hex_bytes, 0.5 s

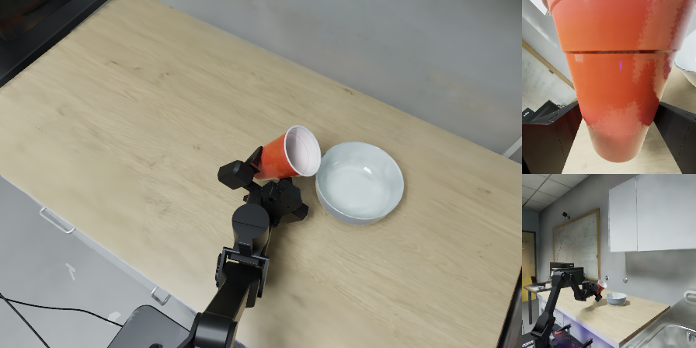R 23 651 394, 23 2 97, 72 67 -18, 71. Camera 756, 0 87 49, 100 0 0

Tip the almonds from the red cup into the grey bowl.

7EC81584E7ED80088D31D
